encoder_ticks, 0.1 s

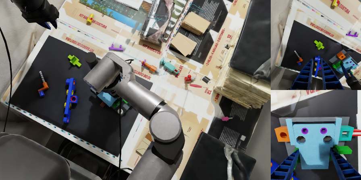R joints -92 -30 80 -85 -88 77 1, 357 11 66, 1 1 -100, -26 -97 -2, 77. L joints -98 69 -81 -63 109 94 43, 456 307 228, -2 -8 -100, 50 -86 6, 20. Camera 229 -168 971, 19 10 -98, 44 -90 0
1004,1707,2957,1082,1049,2929,2054,77,933,2834,1131,1326,3291,3113,2535,20

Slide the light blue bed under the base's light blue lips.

1005,1708,2955,1096,1045,2930,2039,63,933,2834,1131,1326,3291,3113,2535,20
